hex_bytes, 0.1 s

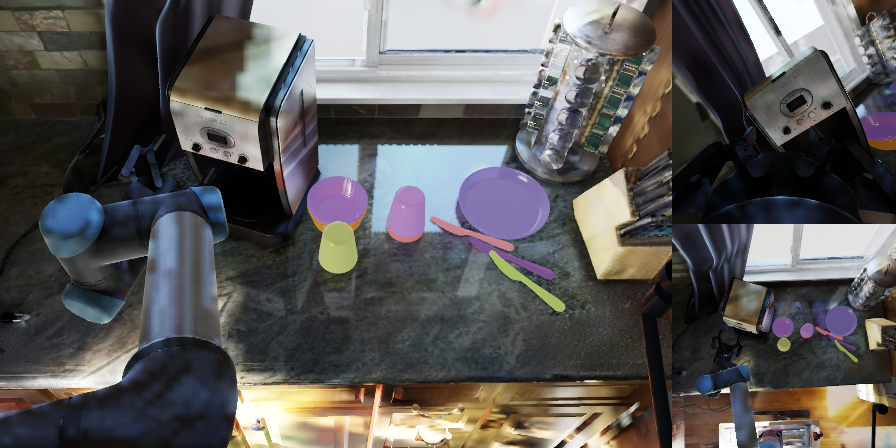R -246 740 668, 32 0 95, 79 55 -27, 85. Camera 997, 0 81 58, 100 0 0

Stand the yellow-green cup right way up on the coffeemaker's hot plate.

7FD8057FB80180280D00E
